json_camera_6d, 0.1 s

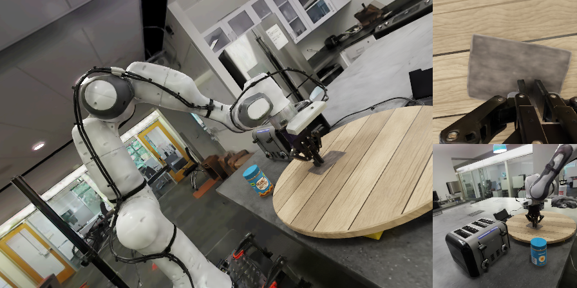R 335 58 739, 64 77 10, -74 64 -22, 15. Camera 432, -62 -77 -15
{"arm": {"position": [0.335, 0.058, 0.739], "rotation": [0.231, -0.062, -0.971, -0.736, 0.641, -0.216], "gripper": 0.015}}

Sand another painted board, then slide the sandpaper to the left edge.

{"arm": {"position": [0.328, 0.070, 0.729], "rotation": [0.245, -0.082, -0.966, -0.750, 0.615, -0.243], "gripper": 0.014}}
